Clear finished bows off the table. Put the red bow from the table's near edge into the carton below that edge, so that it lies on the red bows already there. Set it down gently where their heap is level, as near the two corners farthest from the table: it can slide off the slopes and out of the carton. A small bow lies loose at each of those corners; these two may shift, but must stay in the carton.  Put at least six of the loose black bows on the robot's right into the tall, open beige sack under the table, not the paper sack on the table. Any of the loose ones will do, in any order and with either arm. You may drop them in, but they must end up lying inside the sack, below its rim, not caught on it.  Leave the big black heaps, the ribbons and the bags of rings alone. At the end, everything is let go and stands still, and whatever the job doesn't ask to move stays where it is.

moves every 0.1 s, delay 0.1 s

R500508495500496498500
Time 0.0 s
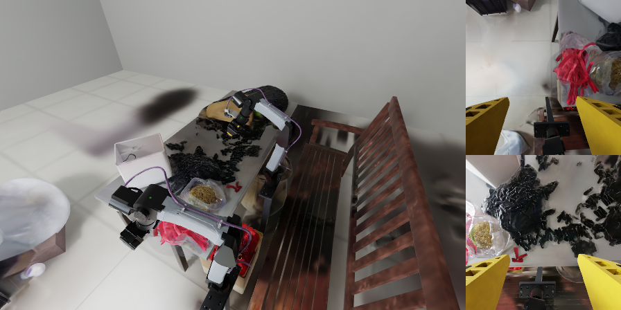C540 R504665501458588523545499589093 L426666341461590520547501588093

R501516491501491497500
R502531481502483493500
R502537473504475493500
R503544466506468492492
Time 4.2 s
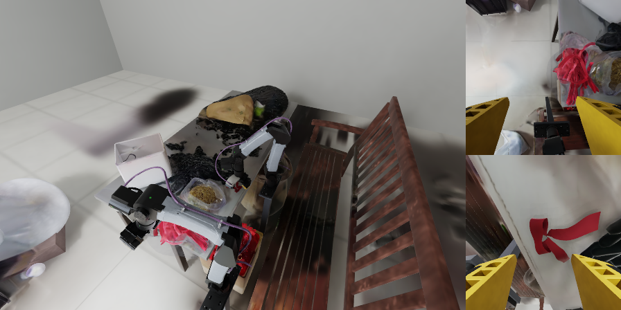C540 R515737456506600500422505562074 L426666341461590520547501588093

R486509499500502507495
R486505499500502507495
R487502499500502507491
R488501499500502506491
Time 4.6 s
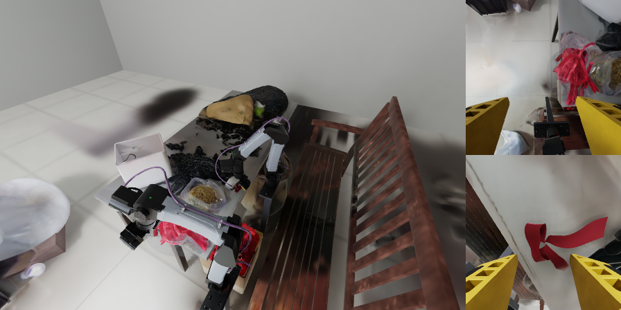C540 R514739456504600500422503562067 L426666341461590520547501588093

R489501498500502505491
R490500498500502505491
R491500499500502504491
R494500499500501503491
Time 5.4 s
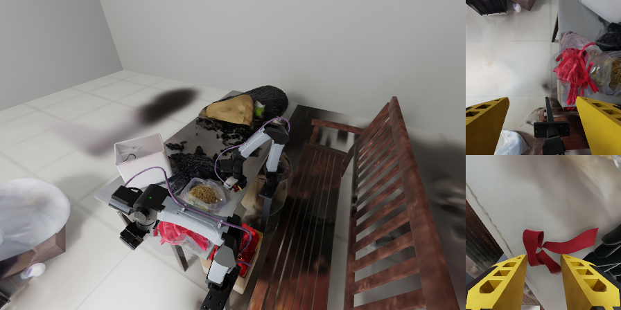C540 R511739456500600500423500564042 L426666341461590520547501588093

R501500500500500500491
R501500500500500500495
R500499500500500500495
R500499500500500500495
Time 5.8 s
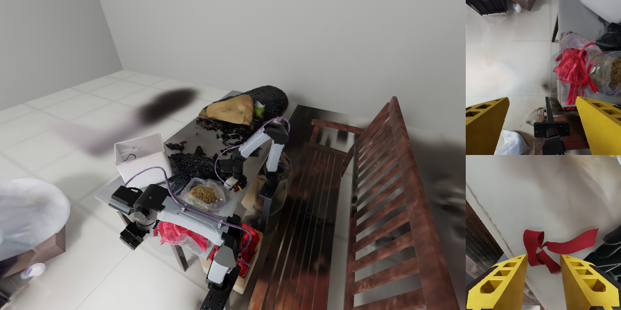C540 R511740456500600500423500564042 L426666341461590520547501588093

R500499500500500500506
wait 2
R500489500
R500479500500502500500
R501464497500504500500
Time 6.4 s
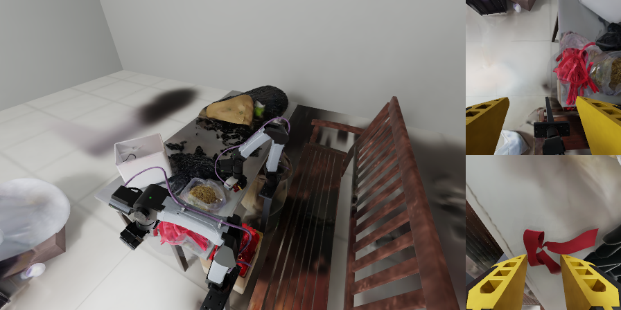C540 R511739456500600500423500564042 L426666341461590520547501588093

R502451493500506500500
R511458478500508499500
R523470466500509497500
R536486450500511494500
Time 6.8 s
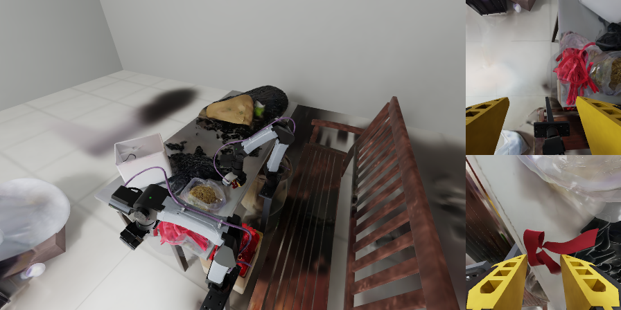C540 R512727447496600500425497566042 L426666341461590520547501588093

R539492441500515495500
R539496435501518496500
R538497434501521497500
R534501438501523498500
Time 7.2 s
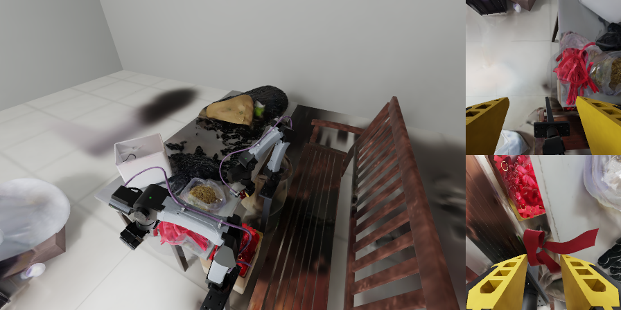C540 R524726427498600500427499568042 L426666341461590520547501588093

R528505439501524498500
R517520451500522499500
R507534460498518501500
R498554474497514502500
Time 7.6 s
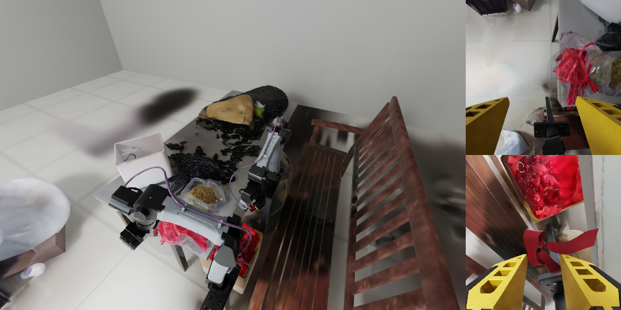C540 R534734411501600504438497579042 L426666341461590520547501588093

R494570485496509502500
R493580491496506502500
R490581488494503503500
R486577483492502505500
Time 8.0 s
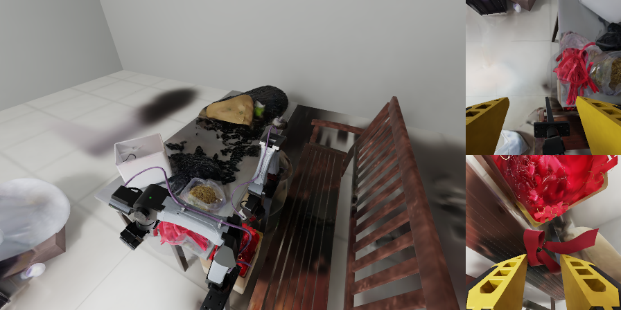C540 R535756413504600509442495581042 L426666341461590520547501588093

R484574481491501505500
R484560482491501505500
R485548484491501505500
R486534485492501505500
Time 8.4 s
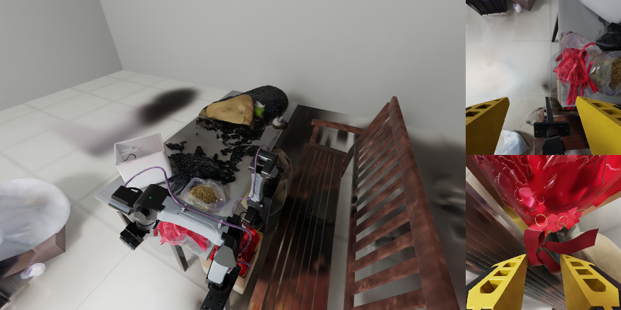C540 R535778412503600507443496582042 L426666341461590520547501588093

R488527487493501504500
R490522489495500503500
R490521490496500502500
R491514491497500502500
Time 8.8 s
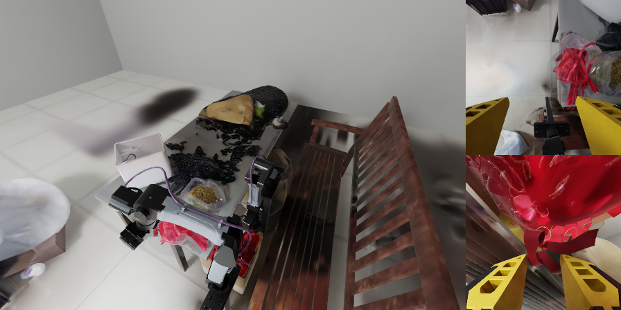C540 R534785410500600504443497582042 L426666341461590520547501588093

R492509493497500501500
R493505495
R494504497
R495504498
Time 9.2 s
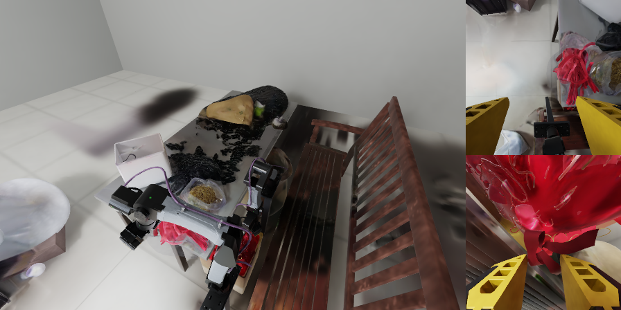C540 R533786409499600502443498582042 L426666341461590520547501588093

R496504499
R497504499
R499503499
hold
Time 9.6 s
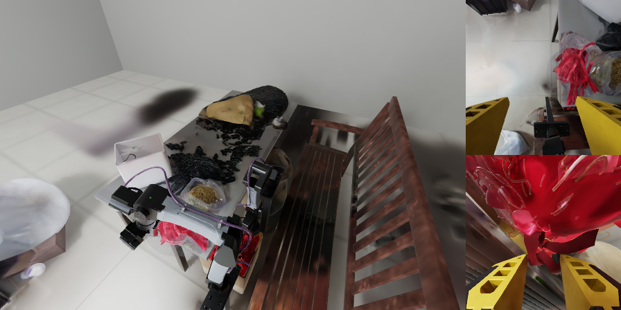C540 R532787409499600501443498582042 L426666341461590520547501588093

hold
hold
hold
hold
R500500500500501500524
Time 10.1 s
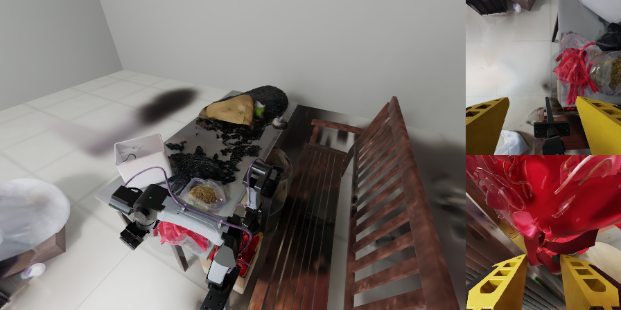C540 R531787409499600501443499582042 L426666341461590520547501588093

R500500500500501500524
R500500500500501500514
hold
hold
